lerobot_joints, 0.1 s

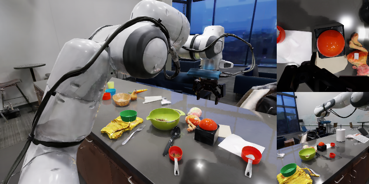R joints -19 26 17 -80 -7 106 1, 688 -68 226, 0 1 -100, 6 100 1, 88. Camera -34 -334 537, 66 68 -32, 71 -71 -6
{"j1.pos": -18.8, "j2.pos": 25.5, "j3.pos": 16.8, "j4.pos": -80.1, "j5.pos": -6.6, "j6.pos": 105.8, "j7.pos": 1.3, "grip.pos": 99}

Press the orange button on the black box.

{"j1.pos": -18.8, "j2.pos": 26.9, "j3.pos": 16.8, "j4.pos": -77.9, "j5.pos": -6.5, "j6.pos": 104.7, "j7.pos": 0.1, "grip.pos": 100}
